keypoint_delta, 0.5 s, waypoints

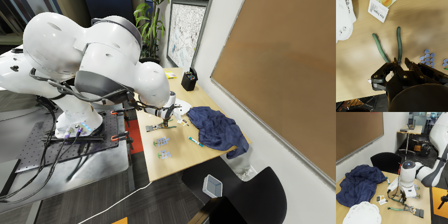R 46 715 511, -1 100 0, 8 0 -100, 36. Camera 754, 7 73 68, 99 -10 0

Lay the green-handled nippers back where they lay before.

R504522500501501503502500494
